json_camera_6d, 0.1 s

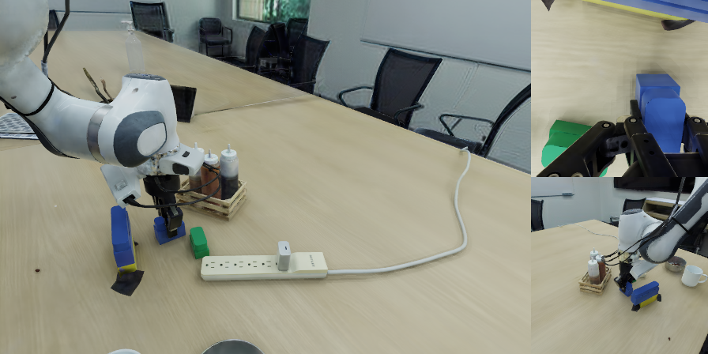R -226 119 684, -7 85 52, -59 -46 67, 31. Camera 502, 6 -85 -53
{"arm": {"position": [-0.226, 0.119, 0.684], "rotation": [-0.808, 0.263, -0.527, -0.585, -0.458, 0.669], "gripper": 0.031}}

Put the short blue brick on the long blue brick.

{"arm": {"position": [-0.226, 0.094, 0.665], "rotation": [-0.770, 0.291, -0.568, -0.635, -0.440, 0.635], "gripper": 0.000}}
